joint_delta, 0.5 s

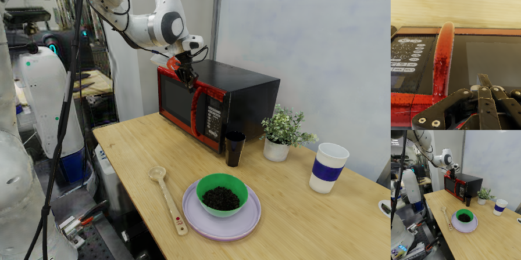R joints 1 10 17 -111 -13 136 28, 637 180 255, 25 -3 -97, 7 100 -1, 0. Camera 58 -473 572, 59 63 -50, 73 -68 1

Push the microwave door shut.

R504379513379540509507555
